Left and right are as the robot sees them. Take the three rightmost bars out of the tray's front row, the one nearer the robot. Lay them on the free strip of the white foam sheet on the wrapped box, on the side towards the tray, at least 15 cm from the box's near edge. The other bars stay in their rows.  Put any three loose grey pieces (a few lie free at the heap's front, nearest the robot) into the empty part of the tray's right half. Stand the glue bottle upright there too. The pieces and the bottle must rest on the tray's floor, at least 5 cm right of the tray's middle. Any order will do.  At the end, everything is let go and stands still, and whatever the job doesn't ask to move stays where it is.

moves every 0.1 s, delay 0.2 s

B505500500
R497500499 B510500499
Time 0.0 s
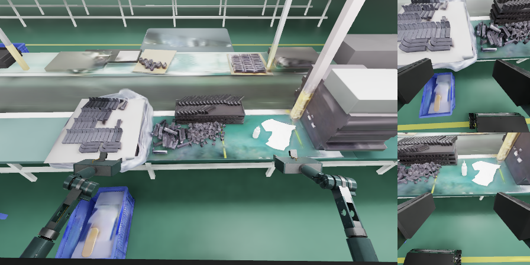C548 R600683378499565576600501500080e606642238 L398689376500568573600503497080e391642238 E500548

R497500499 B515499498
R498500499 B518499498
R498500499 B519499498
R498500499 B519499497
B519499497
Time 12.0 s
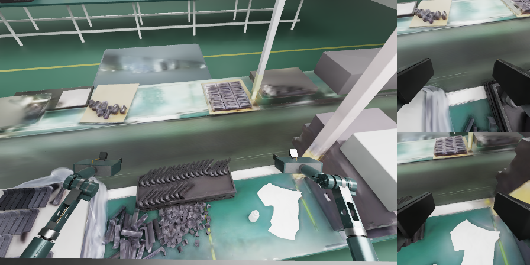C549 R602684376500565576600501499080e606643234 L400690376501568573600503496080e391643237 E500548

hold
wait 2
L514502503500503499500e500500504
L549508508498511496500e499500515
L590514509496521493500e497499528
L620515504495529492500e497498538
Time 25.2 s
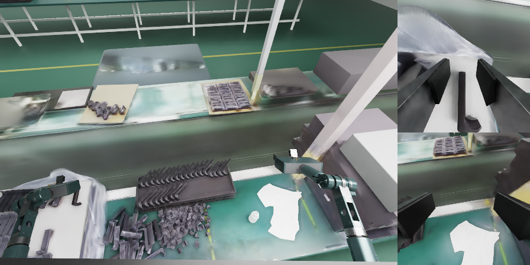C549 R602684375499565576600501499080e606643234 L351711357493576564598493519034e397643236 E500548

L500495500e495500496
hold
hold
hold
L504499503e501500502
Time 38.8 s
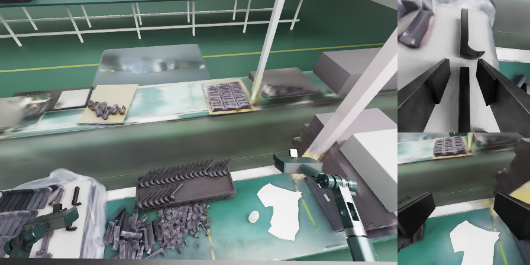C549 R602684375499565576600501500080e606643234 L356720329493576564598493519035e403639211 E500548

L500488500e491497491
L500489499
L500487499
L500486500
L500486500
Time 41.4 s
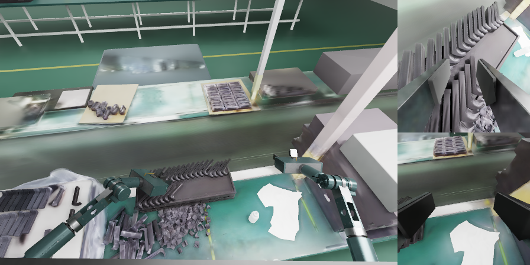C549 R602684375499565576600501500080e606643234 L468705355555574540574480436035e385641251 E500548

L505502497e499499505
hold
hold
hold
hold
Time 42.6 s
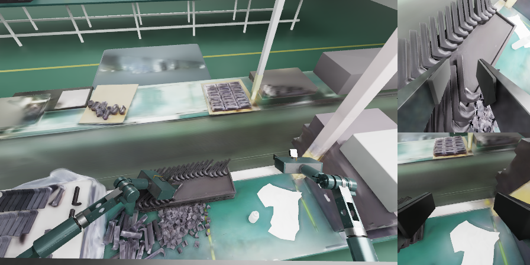C549 R602684375499565576600501500080e606643234 L475708352555576535569482430035e385640258 E500548

L502503501
L502503502
L502503502
L502502502
L502503501
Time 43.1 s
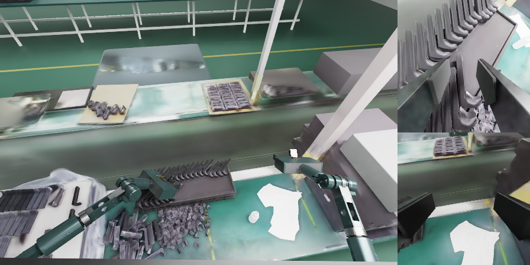C549 R602684375499565576600501500080e606643234 L476710353555576535569482430035e386640259 E500548

L502503501
L502503501
L503503502
L502502502
hold
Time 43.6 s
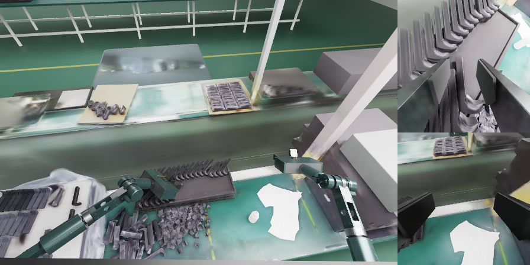C549 R602684375499565576600501500080e606643234 L477712354555576535569482430035e388640260 E500548

hold
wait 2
L504504502
L507509504
L509510504
L508508504
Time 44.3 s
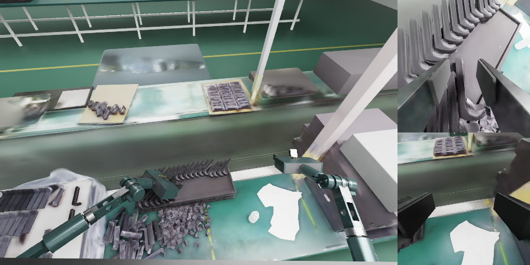C549 R602684375499565576600501500080e606643234 L478713355555576535569482430035e389640261 E500548

L506506503
L505505503
L504504502
L503502501
L501501500500500501492
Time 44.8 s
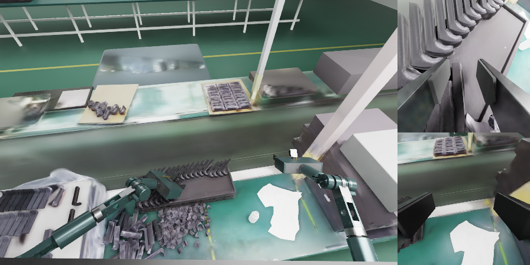C548 R602684375499565576600501500080e606643234 L482717357555576535569482430035e393640263 E500548

L500500500500500501492
L500500500500500500486
L500500500500500500487
L500500500500500500495
hold
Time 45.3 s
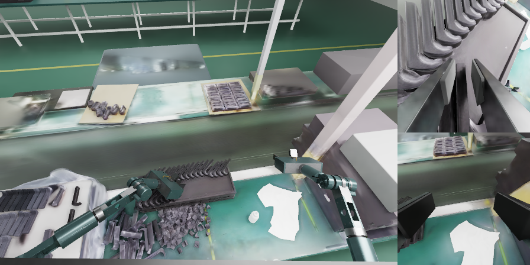C549 R602684375499565576600501500080e606643234 L482717357555576535569483429017e394640264 E500548

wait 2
L502500499
L504499497
L501504494
L497510493
L497508495
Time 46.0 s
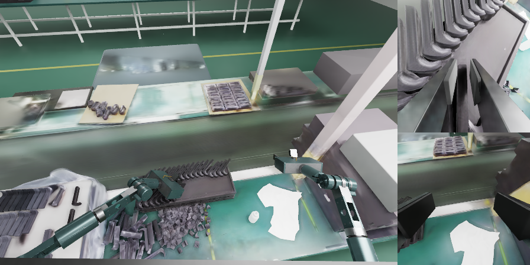C549 R602684375499565576600501500080e606643234 L483717356555575536569483429016e394640263 E500548

L499503498500500500493
L500501500500500500493
L500500500500500500491
L500500500500500500495
L500500500500500500492
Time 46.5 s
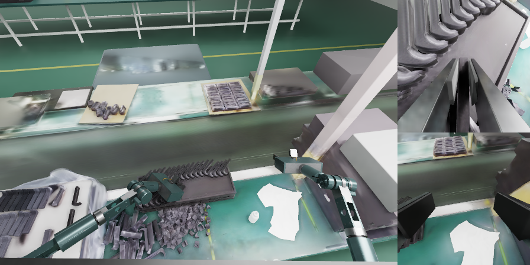C549 R602684375499565576600501500080e606643234 L483719355555575536569483429012e394640262 E500548

L500500500500500500495
L500500500500500500495
L500494500500500500495
L500488500
L500486500
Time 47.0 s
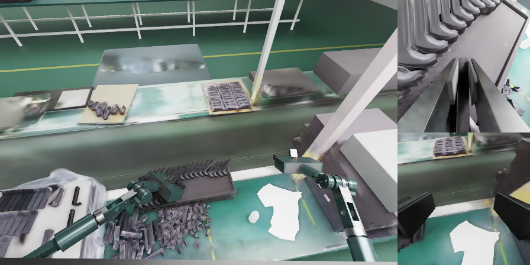C549 R602684375499565576600501500080e606643234 L483719355555576535569483429012e394640262 E500548

L500486500
L500486500
L501486500
L500486500
L500486501
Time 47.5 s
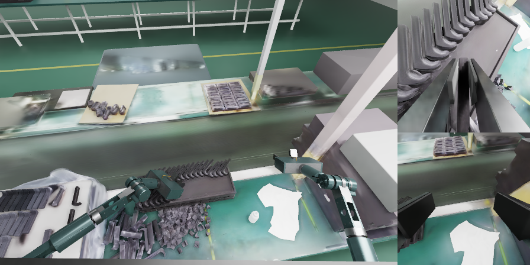C549 R602684375499565576600501500080e606643234 L483712355555576535569483429012e392641261 E500548

L500486501
L500486500
L500485500
L501487500
L501487500
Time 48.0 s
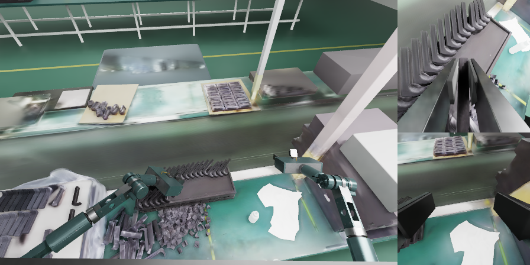C549 R602684375499565576600501500080e606643234 L482704355555576535569483429012e391641261 E500548

L500486500
L500485500
L500485500
L500486501
L500487501
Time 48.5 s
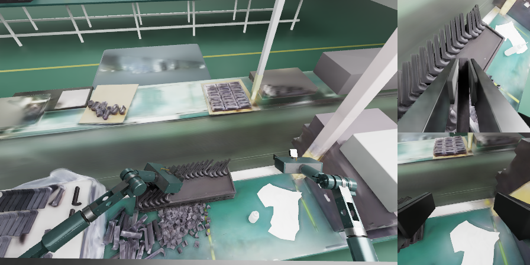C549 R602684375499565576600501500080e606643234 L482697355555576535569483429012e390640261 E500548

L501493500
L501498500
hold
hold
L498499500500499499490e500501497
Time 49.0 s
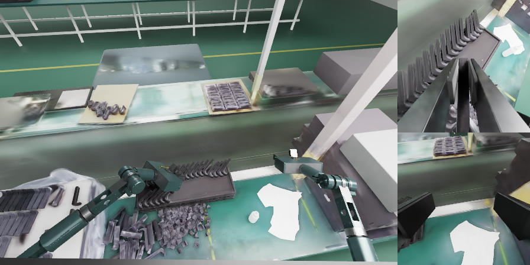C549 R602684375499565576600501500080e606643234 L482694354555576535569483429012e390641260 E500548

L494500500499497497490e502503489
L488501500499493494490e504505478
L478503499499489492490e506507467
L466506497498486491490e508507458
L453511494497483491490e510505450
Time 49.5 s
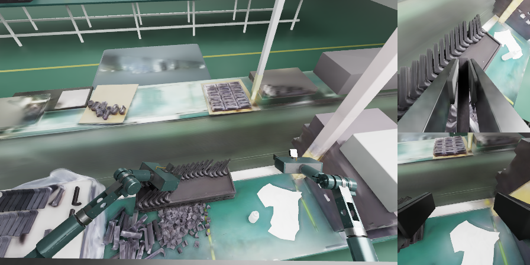C549 R602684375499565576600501499080e606643234 L477694355557572540574477436012e392642251 E500548

L438516489498480492490e512502443
L423521481498478495490e513498438
L409526471498477498490e514492436
L399527460498476501490e515487435
L393526446497476505490e516482436
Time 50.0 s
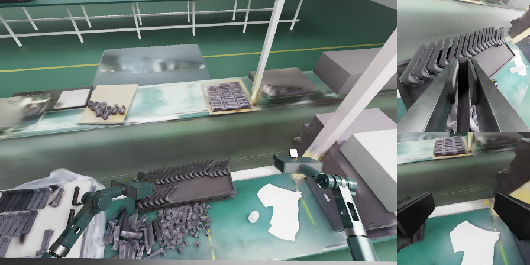C549 R602684375499565576600501500080e606643234 L441702349547566558588466468012e397641222 E500548

L391521436496477508490e517477440
L395515429496479510490e516475446
L405508428496483512490e515474453
L418502430496486512490e513475461
L433496440496489510490e511478469
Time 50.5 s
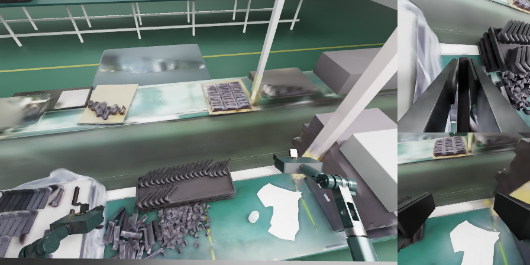C549 R602684375499565576600501500080e606643234 L385711318511574567598480506012e404631194 E500548

L451494452496492508490e508482478
L472495472498496505490e505489487
L490498490e502496495
L498500498
hold
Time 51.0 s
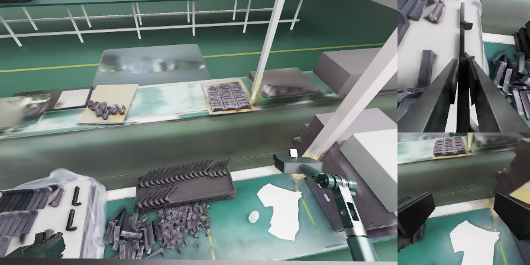C549 R602684375499565576600501500080e606643234 L362709298493577564598492519012e408623182 E500548

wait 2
L500506500
L500512500
L500514500
L500513500e488500499
L500511500e486499497
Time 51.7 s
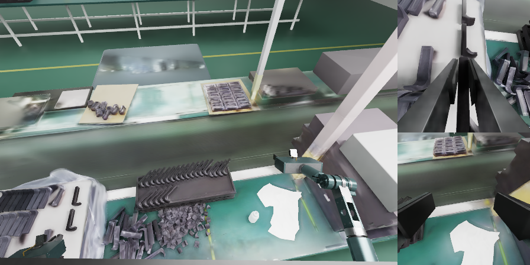C549 R602684375499565576600501500080e606643234 L362712297493577564598492520012e407624182 E500548

L500512499
L500514499
L500514500
L500513501
L500511501
